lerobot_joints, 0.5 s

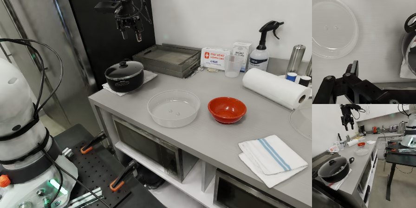R joints 10 5 14 -121 -4 131 23, 530 233 354, 9 3 -100, -7 100 2, 84. Camera 41 -464 578, 52 64 -57, 71 -69 -12
{"j1.pos": 10.3, "j2.pos": 4.8, "j3.pos": 14.0, "j4.pos": -121.2, "j5.pos": -4.1, "j6.pos": 131.2, "j7.pos": 22.8, "grip.pos": 100}

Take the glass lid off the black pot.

{"j1.pos": 14.9, "j2.pos": 16.8, "j3.pos": 15.1, "j4.pos": -109.5, "j5.pos": -9.1, "j6.pos": 129.4, "j7.pos": 30.1, "grip.pos": 100}
